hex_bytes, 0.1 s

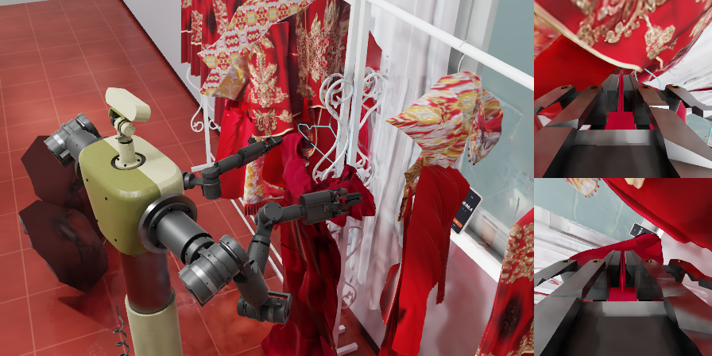R 295 1137 1544, 90 8 43, 11 92 -38, 6. L 40 1129 1898, 70 5 71, 42 -84 -35, 6. Base. Camera 2298, 0 56 83, 100 0 0

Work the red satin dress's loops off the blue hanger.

8047F07C080E7F67DAFFF81580C7BF7F8801818FFF800800800
